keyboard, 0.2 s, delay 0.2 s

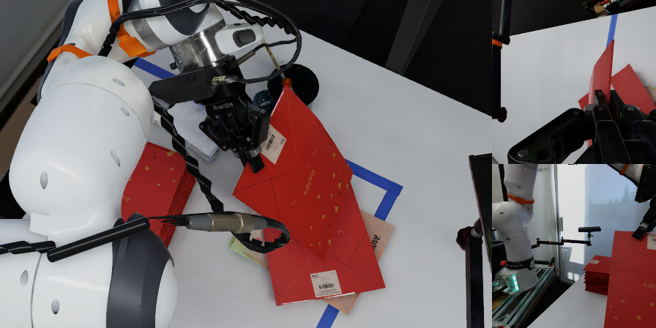R 11 928 412, 38 64 -67, -72 66 21, 10. Camera 1251, 0 91 40, 100 0 0

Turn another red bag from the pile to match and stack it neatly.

> a22 r6 s4 q8 l1 x10
